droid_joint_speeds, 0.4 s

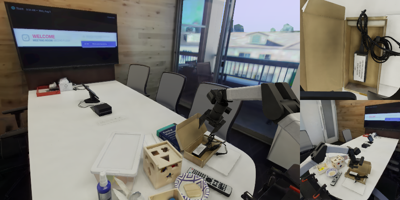R joints -19 152 131 -48 0 59, 553 -147 170, 35 -11 -93, -92 -23 -32, 64. Camera 88 558 640, 77 -53 -35, -56 -83 2

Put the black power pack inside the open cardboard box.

[0.00, 0.01, 0.01, -0.01, 0.00, 0.00, 0.14]
